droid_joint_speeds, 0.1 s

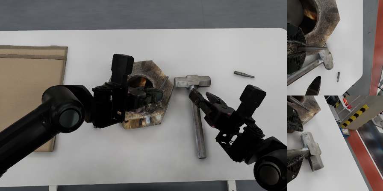R joints 5 -33 9 -113 -71 28 -24, 515 -210 90, 82 24 -52, -4 -88 -47, 54. L joints -46 30 -61 -95 88 35 25, 512 -70 103, 47 -61 -64, -48 -78 40, 13. Camera 149 -4 864, 42 -3 -91, -2 -100 2

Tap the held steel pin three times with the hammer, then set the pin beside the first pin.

[0.01, -0.03, 0.10, -0.03, 0.17, -0.02, -0.04, 0.41, -0.15, -0.05, -0.08, 0.02, -0.03, 0.17, 0.05, 1.00]
